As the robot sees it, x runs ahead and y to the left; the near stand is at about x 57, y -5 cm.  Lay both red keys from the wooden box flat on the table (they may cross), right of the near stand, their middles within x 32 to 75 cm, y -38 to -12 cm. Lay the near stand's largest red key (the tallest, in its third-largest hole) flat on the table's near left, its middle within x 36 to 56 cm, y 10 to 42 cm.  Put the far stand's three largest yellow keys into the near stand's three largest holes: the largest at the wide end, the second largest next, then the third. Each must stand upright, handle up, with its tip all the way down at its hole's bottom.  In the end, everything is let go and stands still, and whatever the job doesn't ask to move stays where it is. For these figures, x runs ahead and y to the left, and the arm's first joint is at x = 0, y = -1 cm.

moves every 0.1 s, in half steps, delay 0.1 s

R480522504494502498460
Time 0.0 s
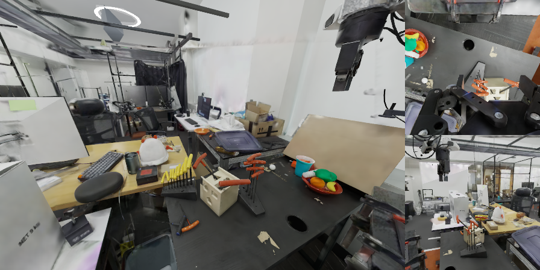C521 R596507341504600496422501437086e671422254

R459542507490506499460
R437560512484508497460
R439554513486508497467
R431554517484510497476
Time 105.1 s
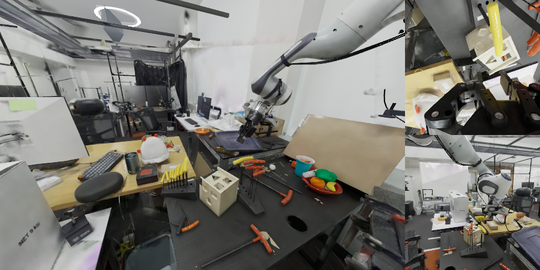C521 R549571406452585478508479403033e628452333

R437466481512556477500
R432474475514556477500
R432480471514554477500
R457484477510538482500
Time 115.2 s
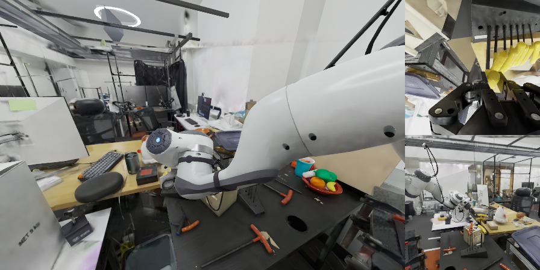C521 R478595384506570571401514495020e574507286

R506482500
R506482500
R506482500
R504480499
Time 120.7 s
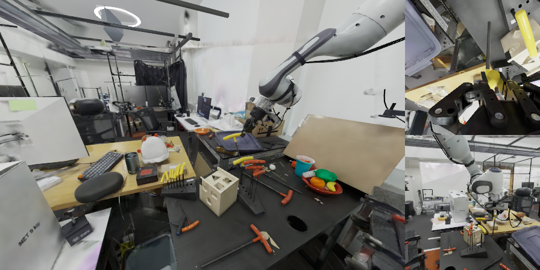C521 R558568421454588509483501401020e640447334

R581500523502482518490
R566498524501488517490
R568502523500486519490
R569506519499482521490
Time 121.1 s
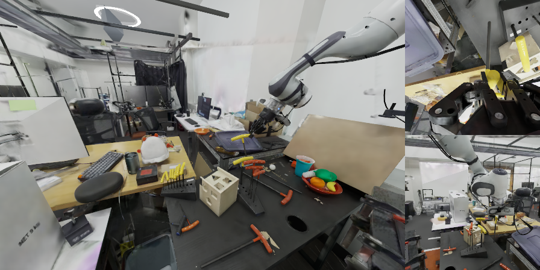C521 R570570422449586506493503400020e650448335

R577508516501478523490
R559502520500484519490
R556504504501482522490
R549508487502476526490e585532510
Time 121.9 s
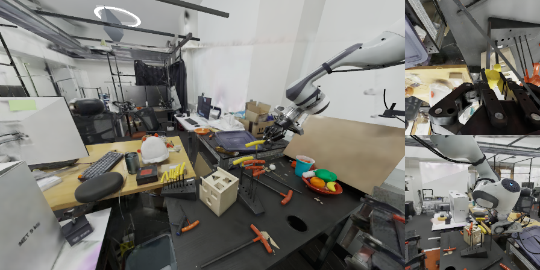C521 R588578414437577492518505402020e669453338

R505500468502486518490
R499494477501490515490
R497488484502492513490
R496486488502494513490
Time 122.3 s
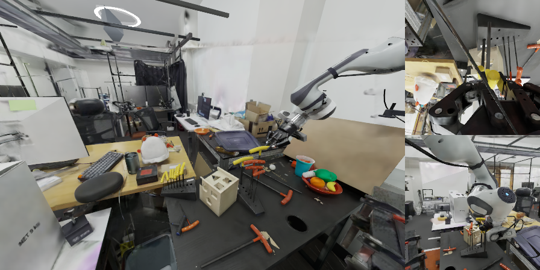C521 R588581404433573486527507404020e674455338

R499486491502496511490
R501486498501498511490
R503486503501500511490
R504486508501500511490
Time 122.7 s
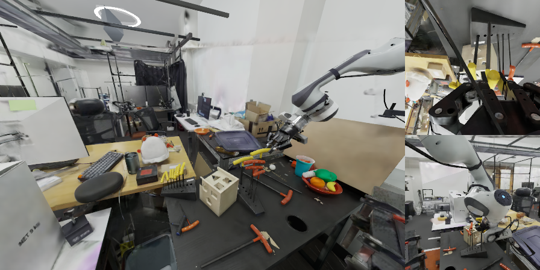C521 R587582399432572483532508406020e676455337

R503486510501500511490
R501486509501502511490
R502486513501502509490
R502484518501504509490
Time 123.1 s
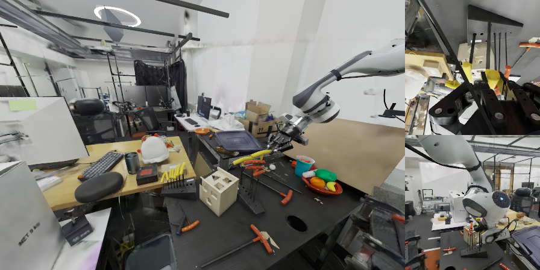C521 R587583396432571481534509406020e677455337

R504482525502504507490
R505482529500506506490
R504482531500506506490
R504482531500506506490
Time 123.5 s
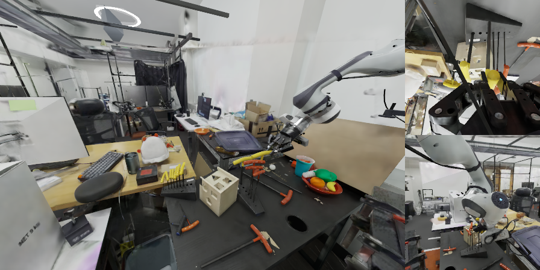C521 R587583395432570481535509407020e677455337

R503482528500506506490
R501488522500504506490
R498494512
R496498505
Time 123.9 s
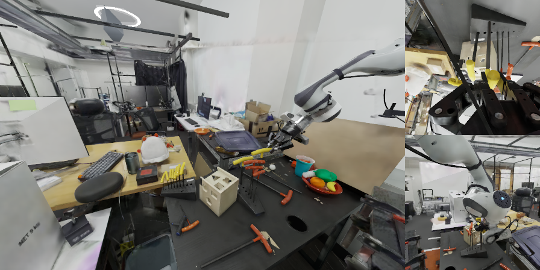C521 R588581399430569483533510406020e679456337

R494500500
R496500499
hold
hold
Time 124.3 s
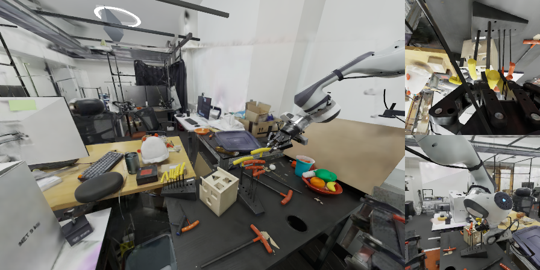C521 R587581399429568483532510406020e680457337

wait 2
R476506490
R451510481
R431516474
R424520474
R437522479
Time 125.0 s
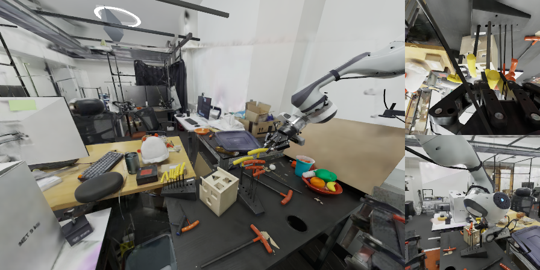C521 R581581397428567481534510406020e678458339

R451522483499504496490
R464520488499506496490
R472518490499506496490
R475518494501506496490
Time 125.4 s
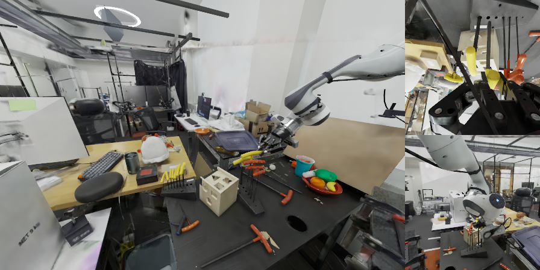C521 R572583394428567481535510407020e674460341

R479516495501506496490
R484512497499506496490
R488516498499506496490
R492518499499506496490
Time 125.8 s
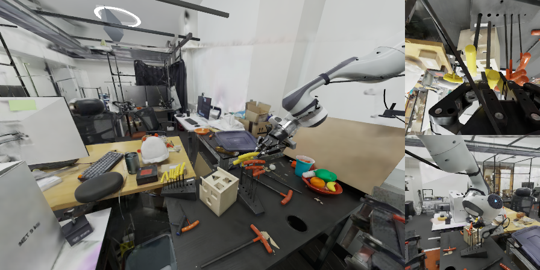C521 R569584392429567481535510407020e672461342

R493524502501506496490
R493526502501506496490
R495522503501506496490
R497518503501504496490
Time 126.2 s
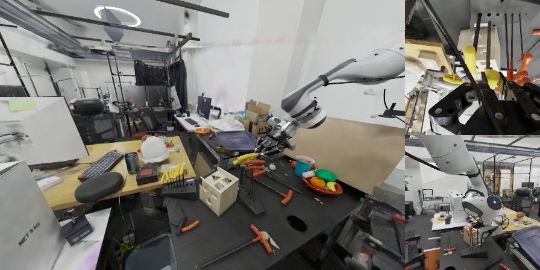C521 R568586392428567481534510407020e672462343

R501514504501504496490
R501512504501504496490
R502512507501504496490
R502512507501504496490
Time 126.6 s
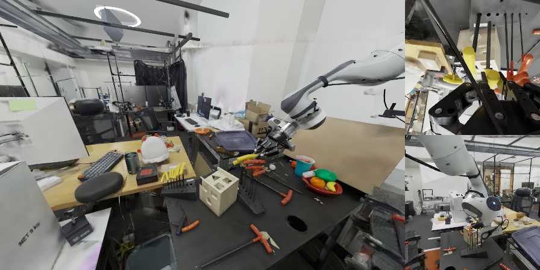C521 R568586392428567481534510406020e672463343

R501510504
R501508503
R500506500
hold
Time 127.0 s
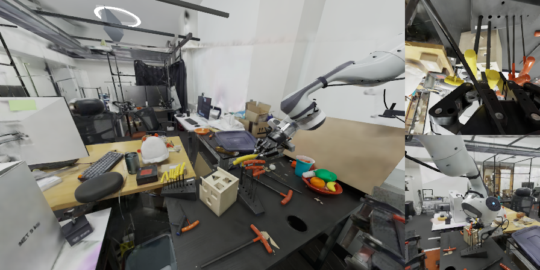C521 R568587392429568483533510406020e672463343

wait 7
R503504499
R503508499
R501510498
R499512497
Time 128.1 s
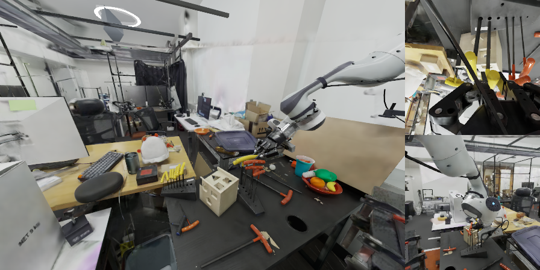C521 R568588393429568483532510406020e672463344

R496514499
R496514499
R496512501
R497510501
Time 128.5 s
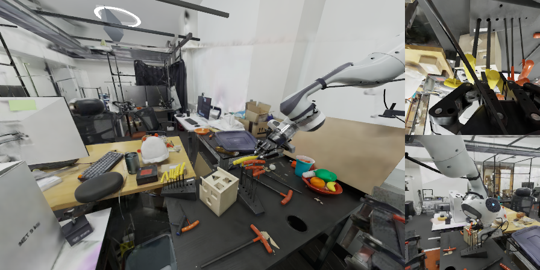C521 R568589392429568482532509406020e671464344

R497506503
R499506504
R497504501
R497504501
R498504499
hold
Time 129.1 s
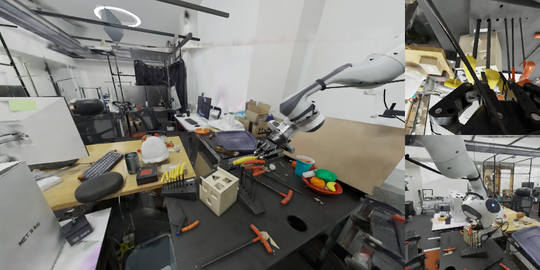C521 R568590392429568483532509406020e671464344

hold
hold
hold
hold
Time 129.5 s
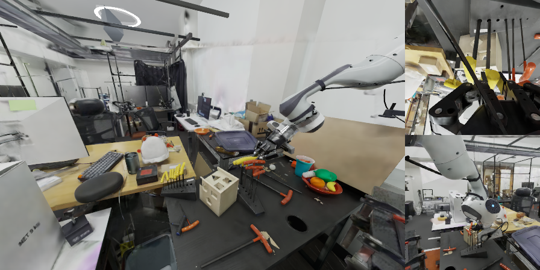C521 R568591392429568483532510406020e671465345

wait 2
R502502501
R502504501
R500504500
R500504500
R502506501
R502508501
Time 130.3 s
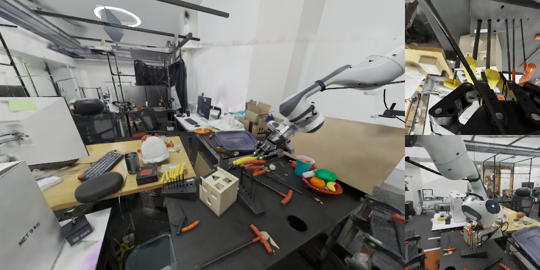C521 R568591392429568483533510406020e671465345

R502506501
R502504501
hold
hold
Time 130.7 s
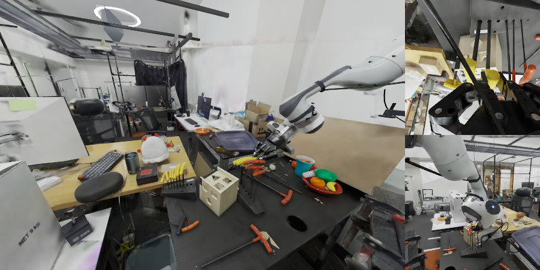C521 R568592392429568483532510406020e671466345

hold
R502504501
R502504501
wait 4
R500502500
R500504500
R500506500
R500506500
R500504500
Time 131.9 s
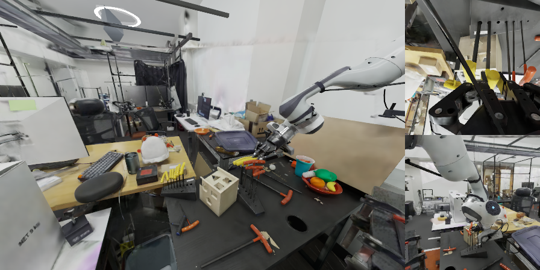C521 R568592392429568483533510406020e671466345

hold
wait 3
R500508500
R500516500
R499524502
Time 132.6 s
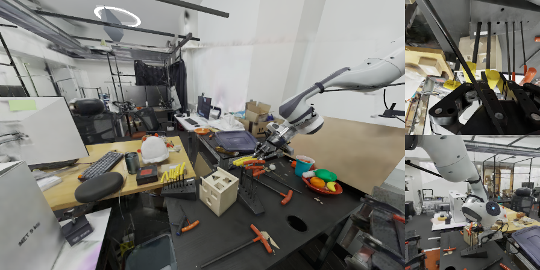C521 R568593392429568483533510406020e671467346

R499528504498500499490
R499522504
R498520506
R498518506496500499490
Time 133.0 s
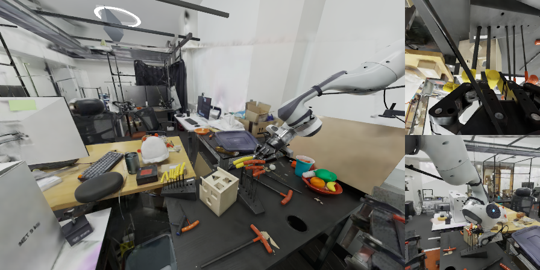C521 R568597393429569482533509406020e670469347

R498514506
R498516506494500500490
R496514505494500500490
R497514508492500499490
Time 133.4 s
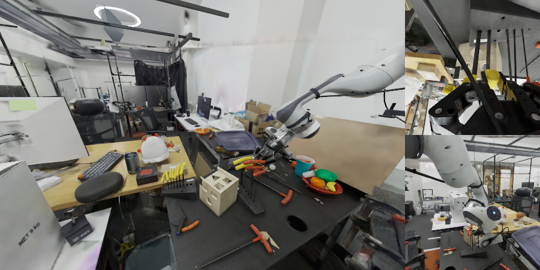C521 R568599393430569482533509406020e669471348

R496508505492500499490
R497502503494502500490
hold
hold
